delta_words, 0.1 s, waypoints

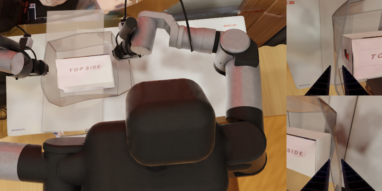R -73 1092 322, -31 95 5, 92 28 26, 27. L -391 1082 264, 12 98 14, 99 -12 3, 28. Camera 1239, 0 99 16, 100 0 0

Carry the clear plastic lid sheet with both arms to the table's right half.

R left 4 down 22 tipaway 0 close 27 L right 2 down 22 away 4 tipaway 0 close 28
